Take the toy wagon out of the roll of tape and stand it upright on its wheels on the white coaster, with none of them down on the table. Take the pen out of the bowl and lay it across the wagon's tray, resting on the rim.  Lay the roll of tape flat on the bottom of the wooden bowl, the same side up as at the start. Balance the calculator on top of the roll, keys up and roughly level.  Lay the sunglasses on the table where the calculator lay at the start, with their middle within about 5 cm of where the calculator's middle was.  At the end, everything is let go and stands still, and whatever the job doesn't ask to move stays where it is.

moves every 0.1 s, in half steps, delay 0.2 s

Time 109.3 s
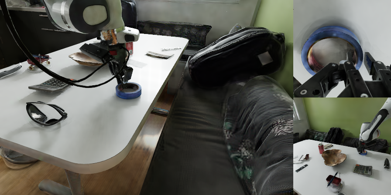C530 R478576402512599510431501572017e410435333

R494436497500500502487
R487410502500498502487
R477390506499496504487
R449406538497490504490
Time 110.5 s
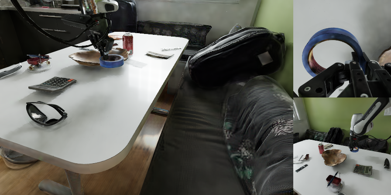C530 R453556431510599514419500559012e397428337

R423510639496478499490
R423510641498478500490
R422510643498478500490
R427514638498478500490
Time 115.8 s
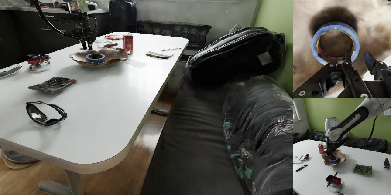C530 R424557471504599515408498539034e390449353

R476502313506564546500
R471508302506566548500
R468510298506568548500
R471504306506566546500
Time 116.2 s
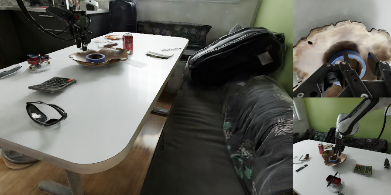C530 R422556448486597519426477563039e396432341

R475496315509566542500
R482492322509564540500
R487490327509564540500
R493490332507564540500
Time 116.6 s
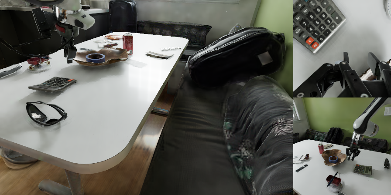C530 R416559419469590529458459581039e402420324

R497490339507564540500
R500490346510566538500
R501488352509566540500
R504482407509546528500
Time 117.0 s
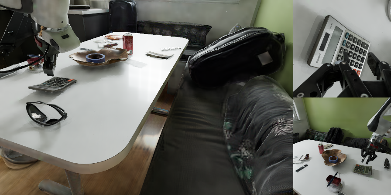C530 R413561391461582543496452588039e405413308

R512476466507528516500
R518470515507514505500
R515466541508508501500
R516466545508506499500
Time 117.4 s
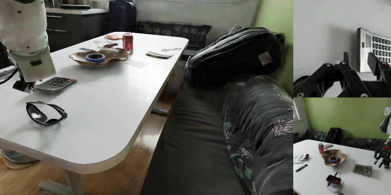C530 R412563374460577550518453586039e406410299

R521470540508506499500
R523476532506504499500
R520486524
R512494514
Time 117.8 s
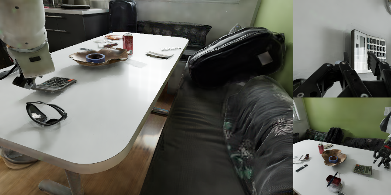C530 R412559377461576552518451585039e405409299

R505502507
R500506500
R500506498
R500506498
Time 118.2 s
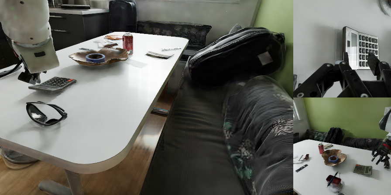C530 R414558379461575554518449584039e404409299

R500506498
R500504500
hold
hold
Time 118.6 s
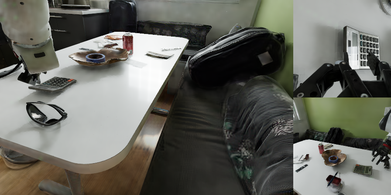C530 R414558379461575553519450584039e404409300

hold
hold
hold
hold
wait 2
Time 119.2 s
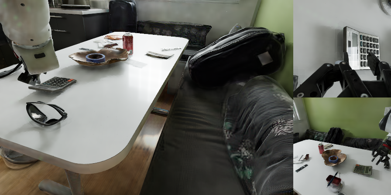C530 R414558379461575554520450584039e404409300

hold
R495528505
R492548513500496500500
R491564517
R495558515
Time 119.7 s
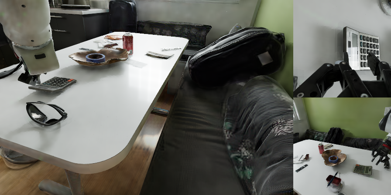C530 R413560380460575554520450584039e406411300

R495552517
R495544519
R495536519501496494500
R495532517501498494500
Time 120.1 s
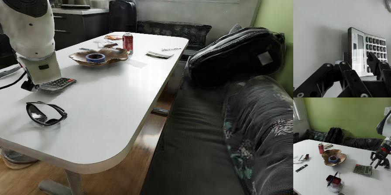C530 R411567382458574553520451585039e413417302

R495528515499498494500
R498524512
R498522512
R498522510
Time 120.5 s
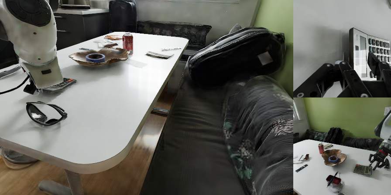C530 R409570385458574552519451585039e416420304

R498520510
R501516506
R504512503
R506510501
